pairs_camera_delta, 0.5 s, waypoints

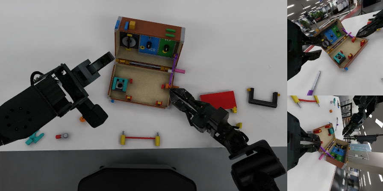R 94 -14 823, -68 -60 42, 70 -70 13, 0. L -109 -116 762, 39 -47 79, -73 38 58, 16. Camera 843, 2 -17 -98

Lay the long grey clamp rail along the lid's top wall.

R: position x=+2 y=+7 z=+11 rotation rx=-1.6 ry=+0.9 rz=-0.1 | L: position x=-19 y=+6 z=-2 rotation rx=-6.9 ry=+15.4 rz=-13.4 grip=+5
